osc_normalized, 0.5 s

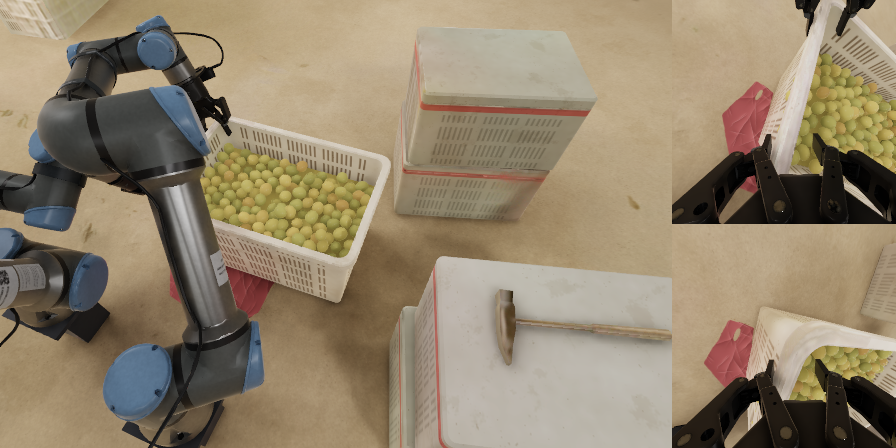R 574 178 274, -1 -46 -89, 51 -76 39, 56. L 354 129 286, 51 -11 -85, 51 -76 41, 56. Camera 42 -585 1073, 48 32 -82, 56 -83 0

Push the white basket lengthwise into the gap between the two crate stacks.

[0.017, -0.010, 0.041, -0.016, -0.027, 0.015, -0.29, 0.017, -0.027, -0.018, 0.000, 0.000, 0.000, -0.28]
